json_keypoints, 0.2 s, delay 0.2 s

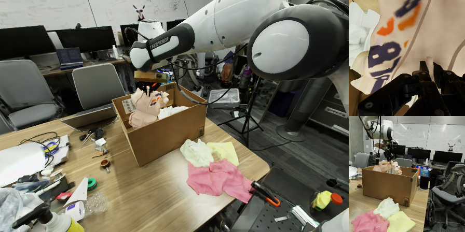R 812 41 331, 29 4 -96, 50 84 18, 9. Camera 177 342 677, 65 -48 -59, -63 -78 -6
{"arm": {"points": [776.9, 37.1, 446.0, 804.2, 29.1, 328.4, 818.9, 53.9, 333.9]}}

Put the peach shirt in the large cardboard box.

{"arm": {"points": [797.6, 43.6, 338.8, 822.4, 37.2, 221.1, 832.9, 54.3, 224.1]}}
